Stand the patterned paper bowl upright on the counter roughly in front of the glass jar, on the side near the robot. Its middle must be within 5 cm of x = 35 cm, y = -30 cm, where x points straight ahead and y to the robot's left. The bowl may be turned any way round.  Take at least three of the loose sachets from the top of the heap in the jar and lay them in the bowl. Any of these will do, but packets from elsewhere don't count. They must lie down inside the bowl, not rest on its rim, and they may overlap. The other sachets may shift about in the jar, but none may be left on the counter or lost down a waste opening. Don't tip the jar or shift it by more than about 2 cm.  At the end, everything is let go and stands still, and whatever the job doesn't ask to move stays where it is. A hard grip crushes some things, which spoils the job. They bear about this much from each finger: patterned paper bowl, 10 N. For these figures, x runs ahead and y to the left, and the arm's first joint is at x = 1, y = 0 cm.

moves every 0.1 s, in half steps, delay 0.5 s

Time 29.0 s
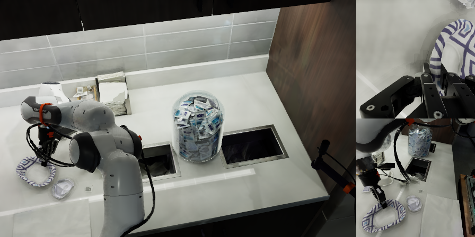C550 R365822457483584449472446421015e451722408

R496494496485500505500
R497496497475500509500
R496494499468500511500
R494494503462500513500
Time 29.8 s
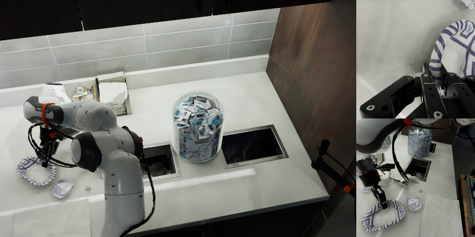C550 R366823456482581445474442423015e452725410

R487464496492498503500
R491448492494498500500
R494436489
R500422486494500497500
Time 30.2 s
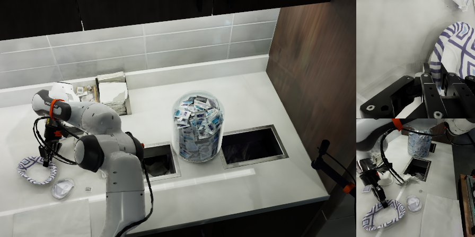C550 R366824457477572434477430432015e452734413

R505408483494500497500
R510424484494500494500
R512446484494500494500
R514470483493500493500
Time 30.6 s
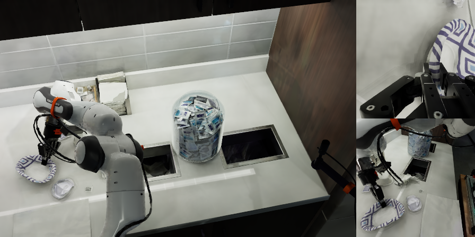C550 R365821457475569432479428434015e451736413

R511484480493502493500
R510488481493502493500
R510486484494502494500
R510486487496500496500
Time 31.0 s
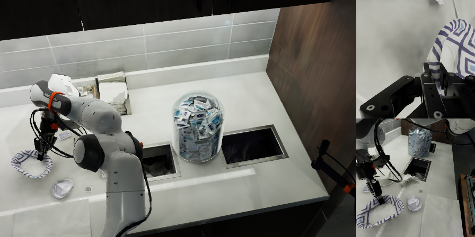C550 R364812457475569433480428433015e451733412

R508488491
R507492496
R504498499
hold
